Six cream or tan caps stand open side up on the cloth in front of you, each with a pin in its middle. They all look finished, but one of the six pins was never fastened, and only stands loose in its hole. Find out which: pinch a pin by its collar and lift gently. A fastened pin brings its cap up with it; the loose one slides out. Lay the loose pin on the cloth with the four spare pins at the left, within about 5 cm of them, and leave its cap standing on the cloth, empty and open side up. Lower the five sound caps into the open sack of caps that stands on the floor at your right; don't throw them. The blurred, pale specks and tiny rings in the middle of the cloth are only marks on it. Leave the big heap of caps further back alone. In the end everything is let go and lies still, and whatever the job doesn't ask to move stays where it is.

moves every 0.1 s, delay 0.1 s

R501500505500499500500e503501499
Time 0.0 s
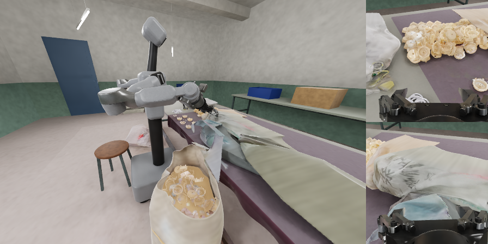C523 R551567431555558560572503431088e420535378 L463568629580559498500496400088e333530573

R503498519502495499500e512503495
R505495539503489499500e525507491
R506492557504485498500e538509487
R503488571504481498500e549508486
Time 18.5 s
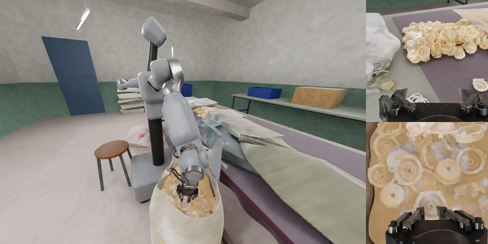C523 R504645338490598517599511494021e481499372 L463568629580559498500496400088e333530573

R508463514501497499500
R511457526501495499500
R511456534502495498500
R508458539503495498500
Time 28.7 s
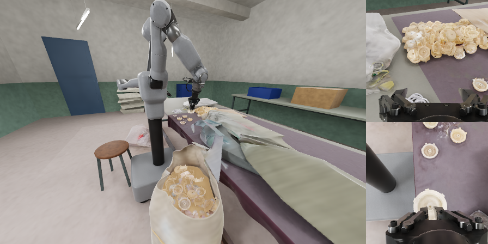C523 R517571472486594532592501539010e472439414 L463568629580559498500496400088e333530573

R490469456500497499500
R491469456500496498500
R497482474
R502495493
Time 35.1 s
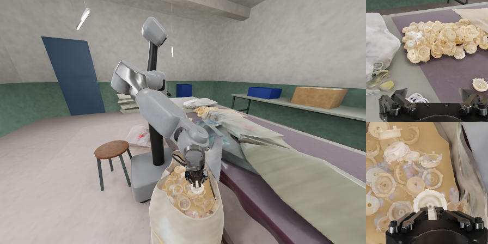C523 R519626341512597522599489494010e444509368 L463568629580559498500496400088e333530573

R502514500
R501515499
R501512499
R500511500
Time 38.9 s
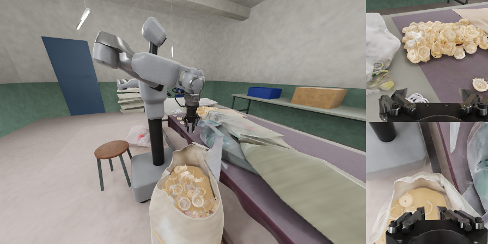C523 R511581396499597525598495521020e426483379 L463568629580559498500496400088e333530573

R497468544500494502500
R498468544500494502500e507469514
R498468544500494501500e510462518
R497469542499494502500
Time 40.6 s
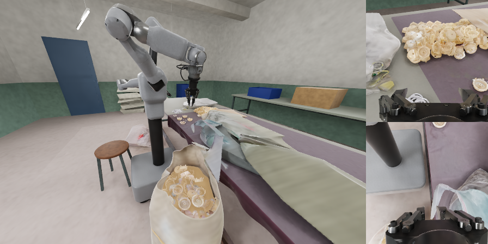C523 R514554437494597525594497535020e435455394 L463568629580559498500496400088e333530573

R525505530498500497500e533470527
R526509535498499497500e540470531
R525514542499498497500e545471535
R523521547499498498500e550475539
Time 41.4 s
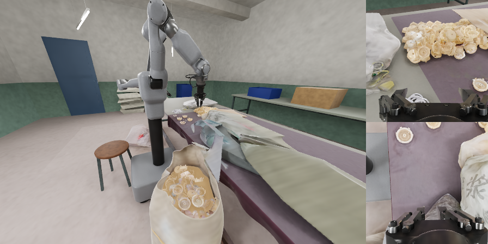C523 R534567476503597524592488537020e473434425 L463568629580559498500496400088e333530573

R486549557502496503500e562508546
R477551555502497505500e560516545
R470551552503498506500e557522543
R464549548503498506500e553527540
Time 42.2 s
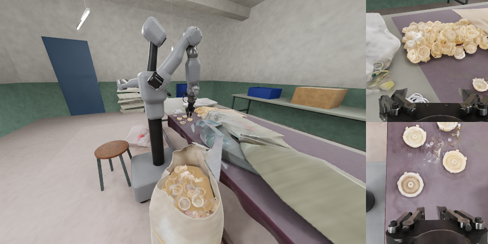C523 R515603516492594532591494540020e515448457 L463568629580559498500496400088e333530573

R468521520502500504500e521525518
R474515513501500504500e515519513
R485508507e508511507
R494503502e503504503
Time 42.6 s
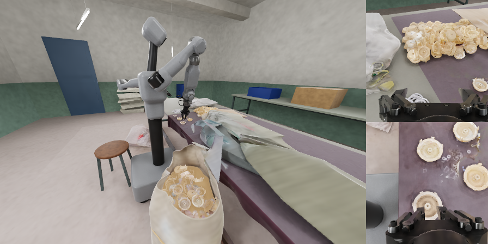C523 R502612525486593535592499539020e524458465 L463568629580559498500496400088e333530573

hold
hold
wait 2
R500506500
R500511501
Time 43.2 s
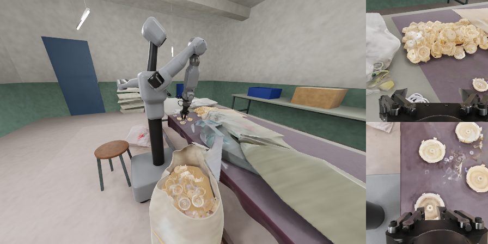C523 R501612525486593535592500540020e524459465 L463568629580559498500496400088e333530573

R500513501e517521488
R501512501e519523482
R500507502
R501504501
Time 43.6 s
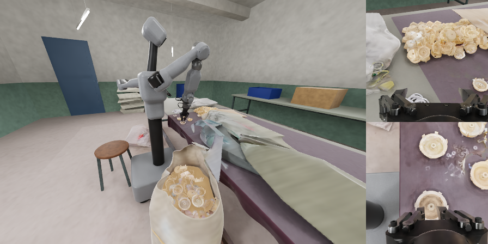C523 R500618525485593534592500539020e530467463 L463568629580559498500496400088e333530573

R502505501
R501504501e508512489
R501503501e508512486
R501501502501501500487
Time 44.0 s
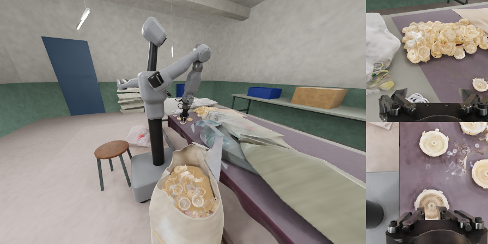C523 R500619525485593534592500540020e532470461 L463568629580559498500496400088e333530573

R501500501501500500487
R501500500500500500492
hold
hold
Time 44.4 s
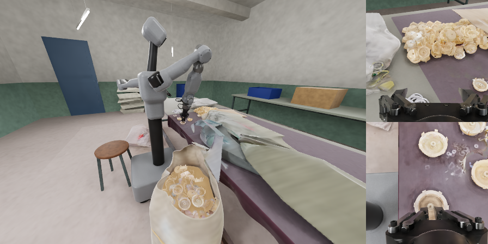C523 R500620525486593535592500539010e533471459 L463568629580559498500496400088e333530573

hold
R500497501
R500494500
R500488500
R500485500
R500479501e491486484
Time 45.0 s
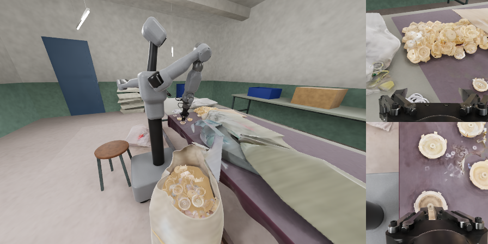C523 R500617525486593534592500539010e531468458 L463568629580559498500496400088e333530573

R500475500e489483481
R500484501
R500495501
hold
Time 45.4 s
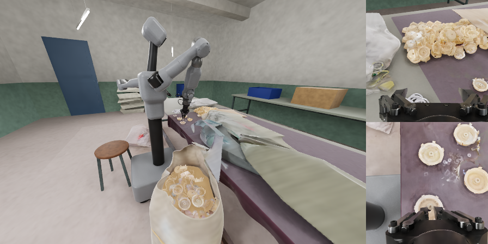C523 R501610526486593535592499539010e529464453 L463568629580559498500496400088e333530573

hold
R497500505502500501500
R495500511504500502500
R494500514505500502500
R495499514505500502500
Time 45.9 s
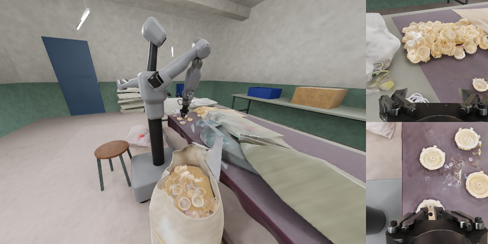C523 R499610528484591538592500539010e530465453 L463568629580559498500496400088e333530573

R495499514505500502500
R496499515505501502500
R497500510503500501500
R497500510503500501500
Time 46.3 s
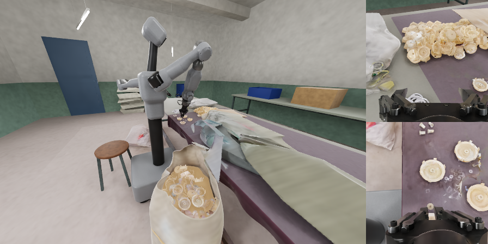C523 R497609533482588543592500539010e532469453 L463568629580559498500496400088e333530573

R496500513505500501500
R495500514505500502500
R495500514505500502500
R496499515505501502500
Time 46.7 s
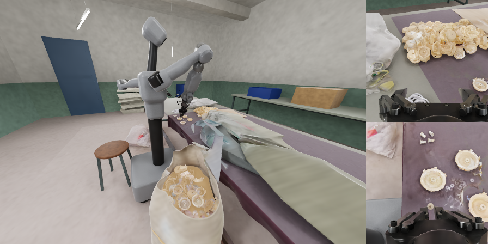C523 R495609538480585548592500539010e533471454 L463568629580559498500496400088e333530573

R495500514505501502500
R497500510504500501500
R497500509503500501500
R496500513504500501500
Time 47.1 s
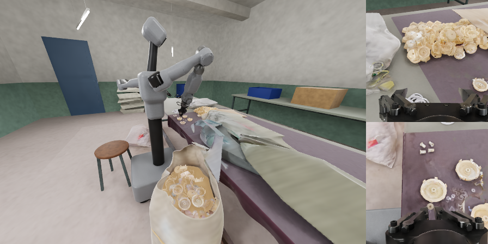C523 R493609543478581554592500538010e536476455 L463568629580559498500496400088e333530573

R495501514505500502500
R495501514505500502500
R496501514505500502500
R495500514505500502500
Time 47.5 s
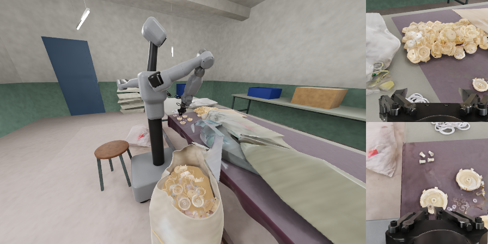C523 R491609549476577559593500538010e537480456 L463568629580559498500496400088e333530573

R497500510503501501500
R496501510503500501500
R495501513505500501500
R495502514505500502500
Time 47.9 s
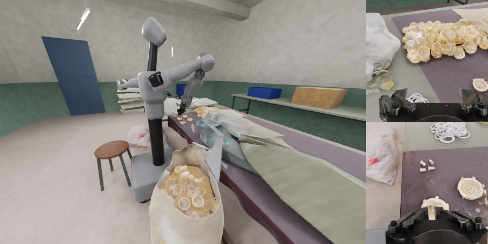C523 R489610553475573563593500537010e539484458 L463568629580559498500496400088e333530573

R494501514505500502500
R496501514505500501500
R495502513505500502500
R497501510503500501500
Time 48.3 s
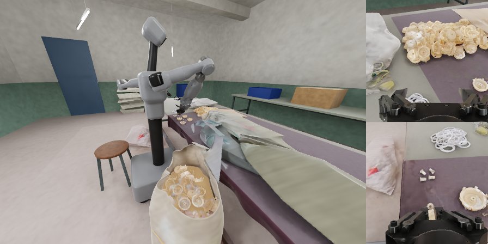C523 R487610559473568569593500537010e541489460 L463568629580559498500496400088e333530573

R497502510503500501500
R496501513505500502500
R495503513505501502500
R495503514505501502500
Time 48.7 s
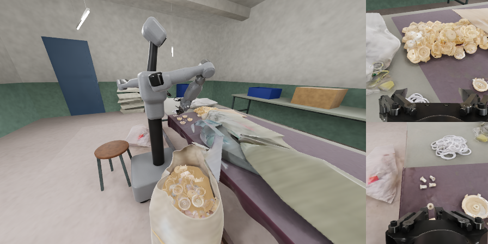C523 R485611563472563572593500537010e542495462 L463568629580559498500496400088e333530573

R494503514505500502500e504521501
R496503514504500501500e504521499
R498502509503500501500
R498503509504500501500
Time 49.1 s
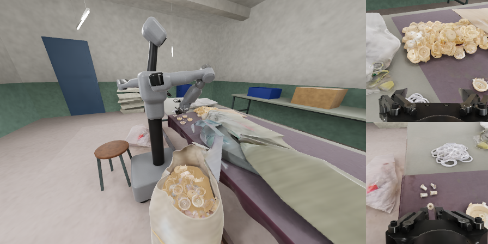C523 R482612569470558576593500537010e543502463 L463568629580559498500496400088e333530573

R497504512504501502500
R495505513504501502500
R496505513505500502500
R496506513505500502500e501524501
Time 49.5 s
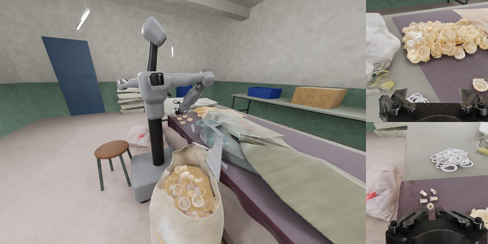C523 R481613573469552580593500536010e544509465 L463568629580559498500496400088e333530573

R496506513505500501500e500524500
R498503509503501501500
R499507506
R499510506
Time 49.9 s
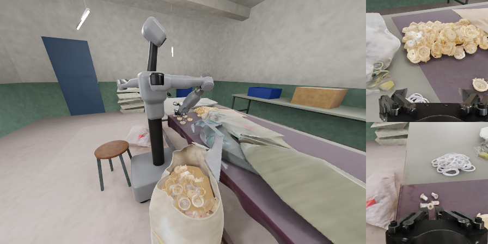C523 R479615577468547582593500536010e544516466 L463568629580559498500496400088e333530573

R499508503
R500505502
R500505502
R500504501501500500511
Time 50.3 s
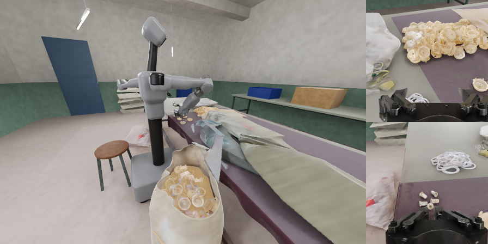C523 R479618579469547582594500535010e543518467 L463568629580559498500496400088e333530573

R500502501501500500511
R500501500500500500508
hold
hold
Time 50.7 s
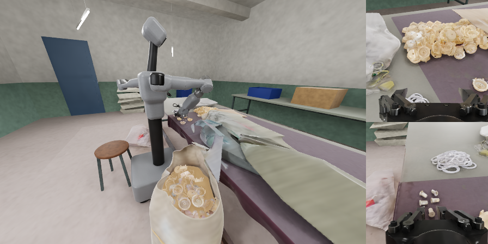C523 R479619579469547583594500535020e543520468 L463568629580559498500496400088e333530573

hold
hold
R501493499496499498500
R501485498493498497500
R501475497492498496500
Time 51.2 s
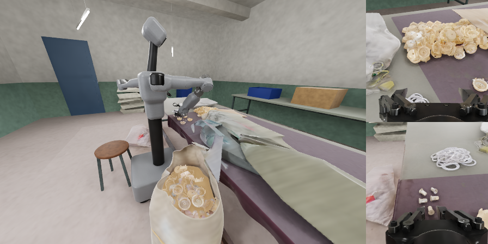C523 R479618578469551580593500536020e543516468 L463568629580559498500496400088e333530573

R501476492490498495500e499465492
R502476487489497495500e498466488
R504478485489498496500
R503485492495499497500
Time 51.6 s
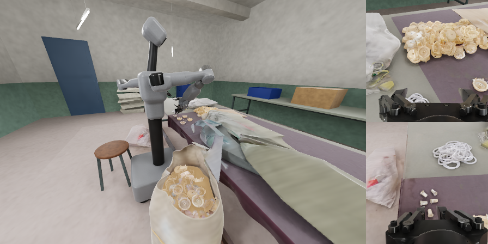C523 R481610574471565570592500539020e543503466 L463568629580559498500496400088e333530573

R500494498
hold
hold
hold
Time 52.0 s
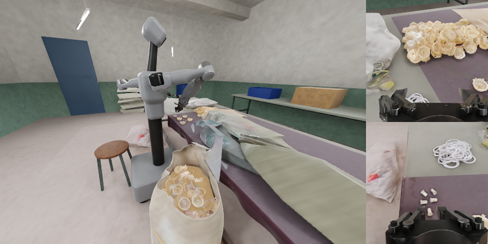C523 R481607573472567568592499539020e542497465 L463568629580559498500496400088e333530573

R502502497497500499500e499497501
R507508490491500497500e496487507
R513510482484500493500e492475513
R518511473479500490500e489468516
R518506470479500491500e487467516
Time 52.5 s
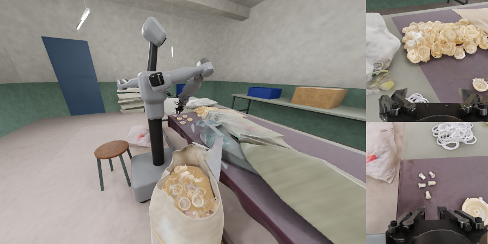C523 R484611567476578558592500539020e541492467 L463568629580559498500496400088e333530573

R515502471481500493500e487471513
R511498481488500495500e491481508
R505497495496500498500e496492503
R501499499
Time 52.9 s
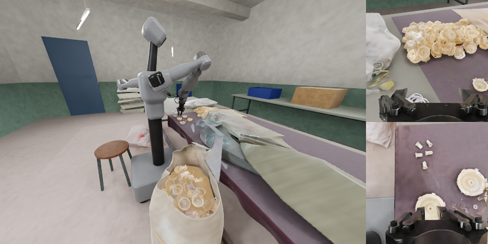C523 R490613556485592535592500539020e536481473 L463568629580559498500496400088e333530573

hold
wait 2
R500505500
R500510500
R500514501
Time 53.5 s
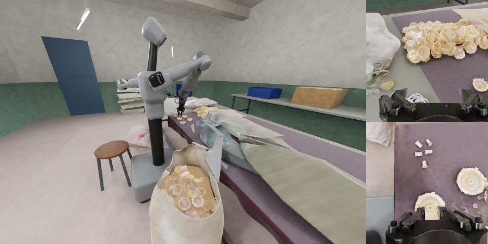C523 R491614556485593535592500539020e536482473 L463568629580559498500496400088e333530573

R500513501
R500510500
R500508500e505512498
R501505501e505512497
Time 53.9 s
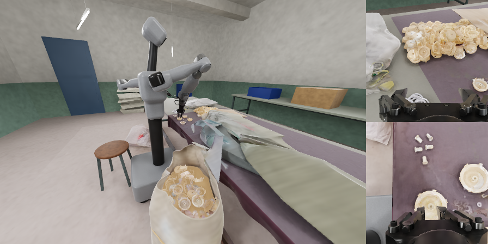C523 R490618556485593534592500539020e537485475 L463568629580559498500496400088e333530573

R500503501
R501501502500500500487
R500501501500500500487
R500500501500500499492
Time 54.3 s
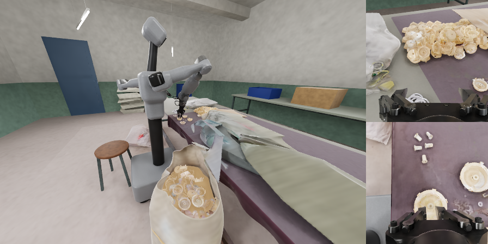C523 R491619556485593534592500539013e538488474 L463568629580559498500496400088e333530573

hold
hold
hold
R499497500
R500494500
